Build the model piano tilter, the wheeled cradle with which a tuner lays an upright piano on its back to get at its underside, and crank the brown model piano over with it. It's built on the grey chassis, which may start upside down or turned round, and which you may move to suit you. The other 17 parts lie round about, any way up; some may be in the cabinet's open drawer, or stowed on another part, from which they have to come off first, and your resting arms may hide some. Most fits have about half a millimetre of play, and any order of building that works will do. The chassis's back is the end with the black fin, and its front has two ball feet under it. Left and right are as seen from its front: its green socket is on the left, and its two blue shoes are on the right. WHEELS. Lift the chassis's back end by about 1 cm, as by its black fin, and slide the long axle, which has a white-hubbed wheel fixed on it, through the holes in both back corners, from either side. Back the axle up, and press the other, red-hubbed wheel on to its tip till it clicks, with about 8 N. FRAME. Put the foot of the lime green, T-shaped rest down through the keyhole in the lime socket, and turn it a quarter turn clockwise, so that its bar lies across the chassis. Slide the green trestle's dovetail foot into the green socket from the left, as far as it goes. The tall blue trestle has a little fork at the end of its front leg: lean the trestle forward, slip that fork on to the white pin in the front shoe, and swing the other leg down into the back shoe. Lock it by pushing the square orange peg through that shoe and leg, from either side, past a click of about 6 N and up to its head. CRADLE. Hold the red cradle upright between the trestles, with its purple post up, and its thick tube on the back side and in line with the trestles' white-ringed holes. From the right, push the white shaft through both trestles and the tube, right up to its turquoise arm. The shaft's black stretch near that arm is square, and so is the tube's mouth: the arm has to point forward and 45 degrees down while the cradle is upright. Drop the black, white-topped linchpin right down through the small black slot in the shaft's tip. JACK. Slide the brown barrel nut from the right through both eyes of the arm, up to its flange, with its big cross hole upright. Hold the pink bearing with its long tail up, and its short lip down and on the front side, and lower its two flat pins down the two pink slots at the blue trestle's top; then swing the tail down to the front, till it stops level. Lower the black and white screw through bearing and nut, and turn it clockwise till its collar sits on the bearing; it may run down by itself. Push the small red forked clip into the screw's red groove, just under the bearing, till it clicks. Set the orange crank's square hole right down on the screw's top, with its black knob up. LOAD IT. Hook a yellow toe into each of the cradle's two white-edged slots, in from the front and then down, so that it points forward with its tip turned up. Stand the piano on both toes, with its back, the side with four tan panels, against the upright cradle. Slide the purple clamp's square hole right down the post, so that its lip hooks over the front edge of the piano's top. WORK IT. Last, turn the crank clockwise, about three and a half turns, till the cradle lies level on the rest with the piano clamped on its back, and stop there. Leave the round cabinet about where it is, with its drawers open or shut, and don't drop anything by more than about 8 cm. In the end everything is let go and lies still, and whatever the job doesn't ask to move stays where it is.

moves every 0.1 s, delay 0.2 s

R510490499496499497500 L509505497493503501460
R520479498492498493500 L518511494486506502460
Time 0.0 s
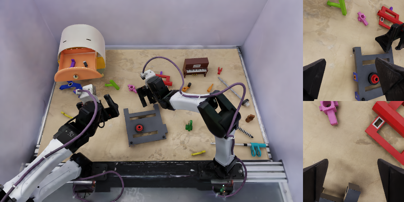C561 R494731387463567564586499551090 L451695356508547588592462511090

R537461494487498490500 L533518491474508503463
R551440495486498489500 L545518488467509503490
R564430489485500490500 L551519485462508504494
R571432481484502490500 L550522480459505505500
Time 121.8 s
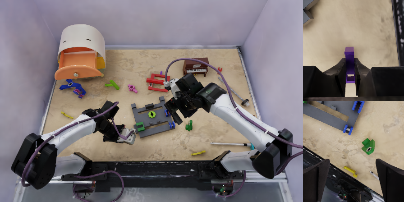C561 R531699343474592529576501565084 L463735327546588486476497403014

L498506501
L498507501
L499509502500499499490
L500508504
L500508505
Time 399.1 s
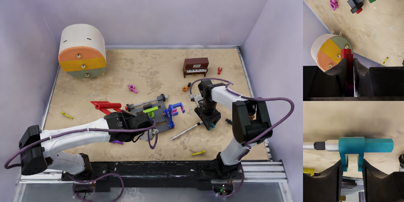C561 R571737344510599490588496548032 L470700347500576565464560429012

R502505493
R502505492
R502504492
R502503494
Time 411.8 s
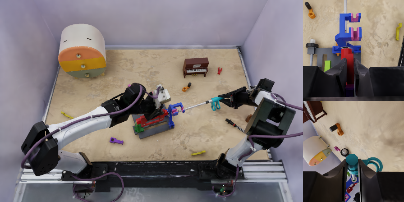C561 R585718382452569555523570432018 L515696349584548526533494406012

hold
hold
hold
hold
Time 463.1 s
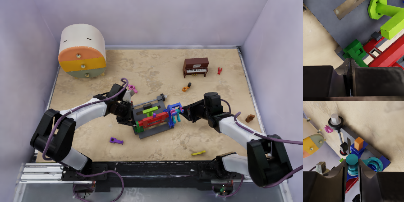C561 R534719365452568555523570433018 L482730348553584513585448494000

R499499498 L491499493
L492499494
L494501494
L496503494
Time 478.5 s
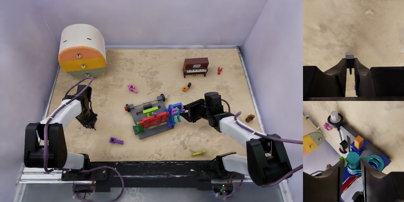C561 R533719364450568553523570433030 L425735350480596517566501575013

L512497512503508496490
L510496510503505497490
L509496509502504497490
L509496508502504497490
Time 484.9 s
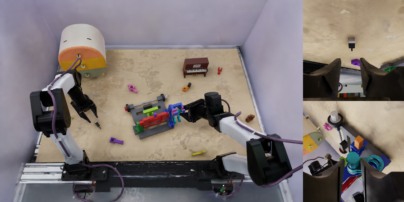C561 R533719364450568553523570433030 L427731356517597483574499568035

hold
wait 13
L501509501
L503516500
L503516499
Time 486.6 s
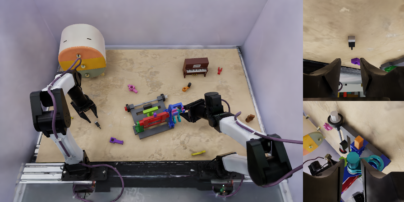C561 R533719364450568553523570433030 L428731356517597483573499568035

L504519495
L505519492
L506520492
L506519492
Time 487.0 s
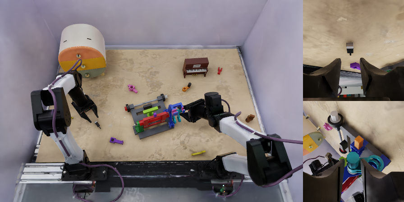C561 R533719364450568553523570433030 L428735357517597485574498568035

L505516493
L505515493
L505514493499499501500
L505514492
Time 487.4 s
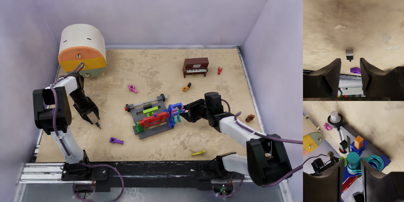C561 R533719364450568553523570433030 L428738357517597485574498567035

L505513492
L504510493498498500500
L503508493497498500500
L503506492497498500500
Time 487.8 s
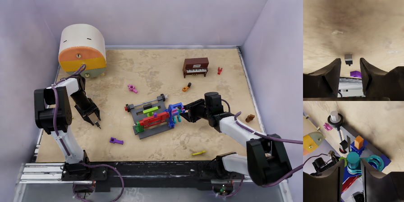C561 R533719364450568553523570433030 L429741357517598486575497566035

L503505491496498500500
L503504492497498500500
L503504491497498500500
L503504492497498500500
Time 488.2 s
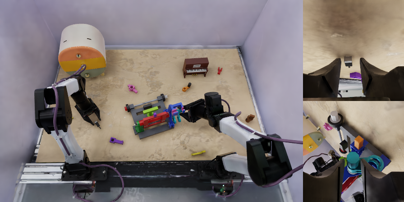C561 R533719364450568553523570433030 L429742357517598486575497567035

L502503494
L501501498
hold
L500500500500500500465
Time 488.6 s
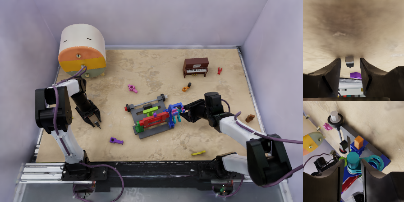C561 R533719364450568553524570433030 L429743355517597484573499568035

L500500500500500500465
L500500500500500500477
L500500500500500500487
L500500500500501500487
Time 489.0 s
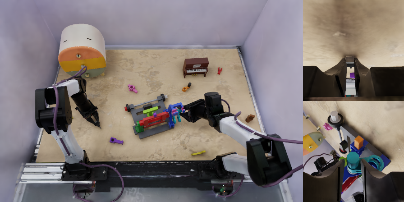C561 R533719364450568553524570433030 L430743355517597484573499568013

L500500500500500500487
L500493500
L500486499
L503470499503503499490
L505455499507505498490
L515447502520513494490
L524446504531520490490
L532454501537527487490
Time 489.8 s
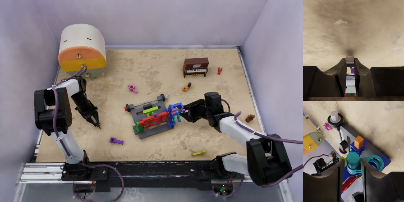C561 R533719364450568553524570433030 L431736353517598486575497566013

L535464498539531486490
L535470502540533486490
L535471507542534487490
L536470510544535488490
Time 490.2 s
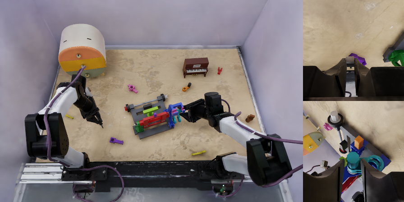C561 R533719364450568553524570433030 L440724350528595513586470541013

L537469510546536489490
L538468509546536490490
L539466509547537490490
L541465508547537490490
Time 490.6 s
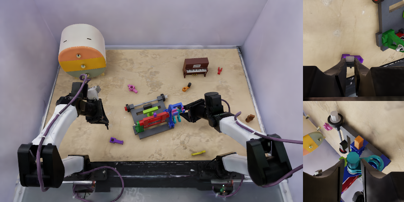C561 R533719364450568553524570433030 L449718348542585532589455504013

L542465507547537490490
L544465504547538491490
L545464502548538490490
L546463501548537490490
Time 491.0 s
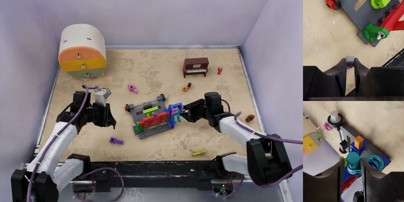C561 R533719364450568553524570433030 L462712345563564543577455454013

L545462500548535489490
L542462500545532489490
L539463500543529488490
L532471503537523489490
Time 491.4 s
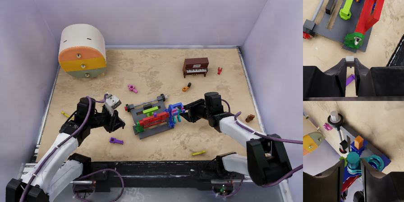C561 R533719364450568553524570433030 L472709342579547539555470422013

L527479505531518490490
L519485507524511492490
L515489509518507494490
L510485508515504495490
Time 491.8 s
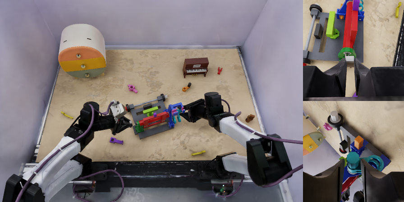C561 R533719364450568553524570433030 L480707340589533531536487408013

L507482508513503495490
L505482507512502496490
L504484506511502496490
L503485506510502497490
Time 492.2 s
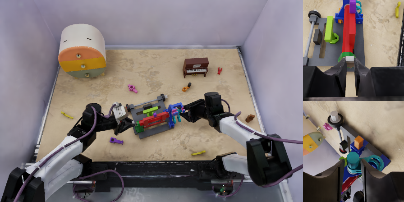C561 R533719364450568553524570433030 L482708341591529530533491406013

L503485505509502497490
L503486504508502497490
L503488503506502497490
L502491502504501498490
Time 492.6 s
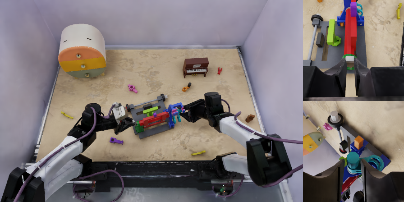C561 R533719364450568553524570433030 L483707341591527530533495406013

L501495501
L500498501
hold
hold
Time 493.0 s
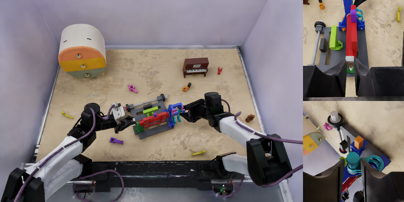C561 R533719364450568553524570433030 L483704342592524530531498405013

hold
L501502501
L503504502498500498490
L504507503498500498490
L504508503497500498490
L502508500497499498490
L501506499497499498490
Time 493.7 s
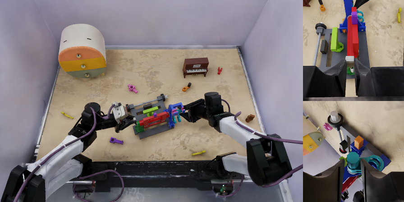C561 R533719364450568553524570433030 L484705343593523530531499405013

L500506498497499499490
L500506498496499499490
L499507497496499500490
L499507497496500500490
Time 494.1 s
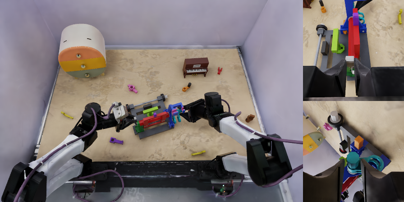C561 R533719364450568553524570433030 L485704344593521530531499405013

L499505498
L500503499
hold
hold
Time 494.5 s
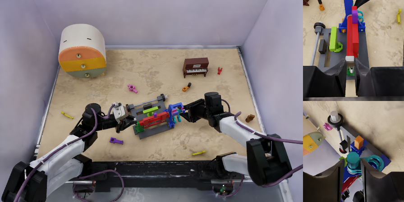C561 R533719364450568553524570433030 L485706343593522530531496405013

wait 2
L500501500
L500502500
L500503500
L500503501
L500502501502499500490
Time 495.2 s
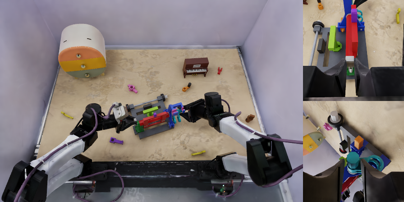C561 R533719364450568553524570433030 L485707343593522529531495405013

L500501501
hold
L499499502
L499499502
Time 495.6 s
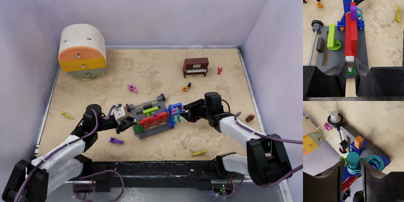C561 R533719364450568553524570433030 L485708342593522529531495405013

hold
L499499502
hold
hold
L500501501
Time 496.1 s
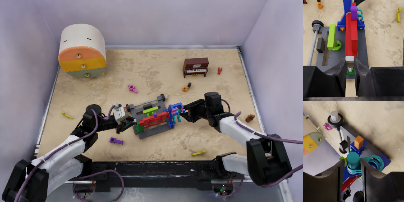C561 R533719364450568553524570433030 L485708343593522529531496405013

L500504501
L500506500
L500507500
L500509500
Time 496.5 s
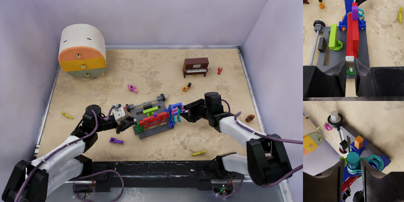C561 R533719364450568553524570433030 L484708343593521531532497405013

L499511500
L499513500
L499515499497500502490
L499513498497500502490
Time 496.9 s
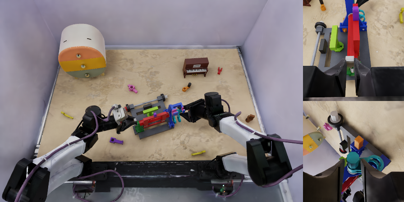C561 R533719364450568553524570433030 L485708343593520531532499405013

L499510497497501502490
L499507497497501501490
L500506497497502501490
L500507497497502501490
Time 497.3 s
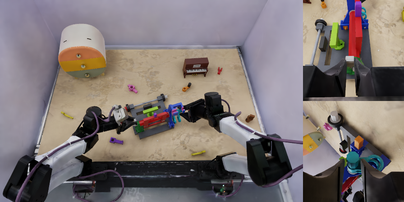C561 R533719364450568553524570433030 L484710344592521532533499406013

L500506497497502501490
L500505496498502501490
L500503496
L500503496
L500503496
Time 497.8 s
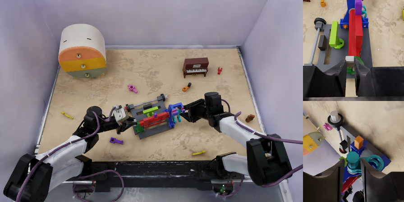C561 R533719364450568553524570433030 L484711344592522532533498406013

L501502496
L500502496
L500503496
L500502496
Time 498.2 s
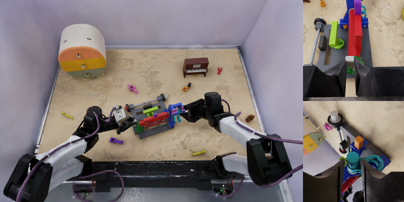C561 R533719364450568553524570433030 L484711344592522532533499405013

L501502497
L501502497
L501502497
L501502497
L500501497
L500501497
L500500500500500500490
L500500500
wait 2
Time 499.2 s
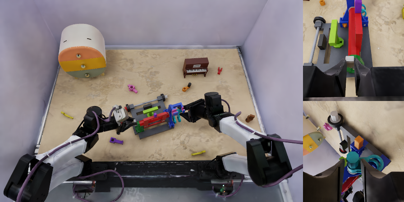C561 R533719364450568553524570433030 L484712344592522532533498406013

L501492500
L501485500
L501480500
L502476501
L503478503
L504482504
